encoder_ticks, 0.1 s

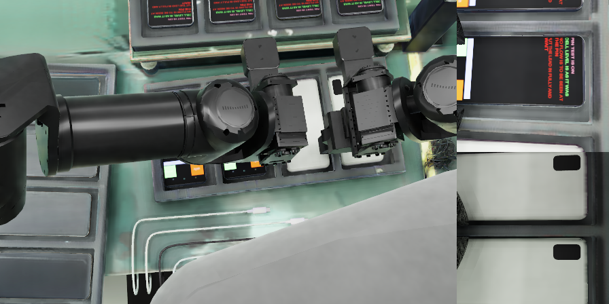R joints -63 -44 103 -101 -133 20 -58, 316 -148 29, 2 0 -100, 4 -100 0, 11. L joints -62 15 -107 -86 146 3 72, 313 0 22, 1 12 -99, 5 -99 -12, 62. Camera 150 46 929, 19 -1 -98, -8 -100 0
1337,1550,3216,903,535,2280,1391,11,1339,2224,834,1073,3706,2081,2871,62

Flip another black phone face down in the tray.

1337,1550,3216,903,535,2280,1391,0,1339,2229,831,1072,3703,2083,2867,62
